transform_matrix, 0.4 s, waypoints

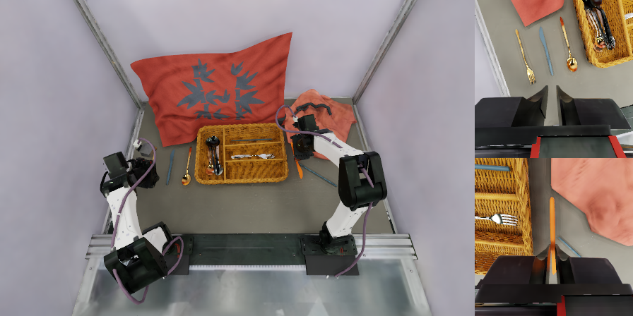R 359 -225 56, 40 11 -91, 11 -99 -7, 8. L 235 355 137, 68 -18 -71, -25 -97 1, 18. Camera -165 -2 963, 50 4 -86, 0 -100 -4
right matrix: 0.912 0.107 0.396 0.359 0.070 -0.992 0.106 -0.225 0.404 -0.069 -0.912 0.056; gripper: 0.008
left matrix: 0.692 -0.254 0.676 0.235 -0.174 -0.967 -0.185 0.355 0.701 0.010 -0.713 0.137; gripper: 0.018

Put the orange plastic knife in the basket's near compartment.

right matrix: 0.905 0.102 0.414 0.358 0.063 -0.992 0.107 -0.224 0.421 -0.071 -0.904 0.112; gripper: 0.000
left matrix: 0.692 -0.256 0.675 0.235 -0.175 -0.967 -0.186 0.355 0.700 0.011 -0.714 0.137
